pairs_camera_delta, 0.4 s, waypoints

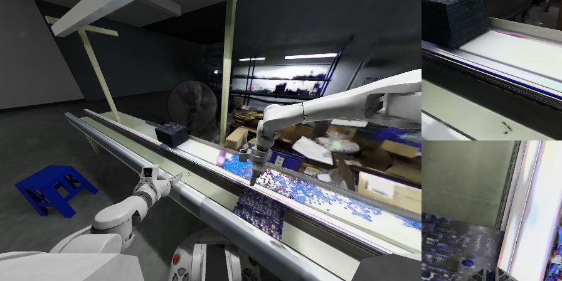R 229 239 658, -2 86 51, 34 -48 81, 3. L -214 173 598, 0 -6 100, 100 0 0, 119. Base. Camera 709, 0 -86 -51

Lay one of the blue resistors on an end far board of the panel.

R: position x=-21 y=+31 z=-28 rotation rx=-1.5 ry=+4.6 rz=+1.9 grip=-3 | L: position x=+0 y=+0 z=+0 rotation rx=-0.1 ry=-0.1 rz=+0.1 | base forward=+0 left=+0 turn_left=+0.0
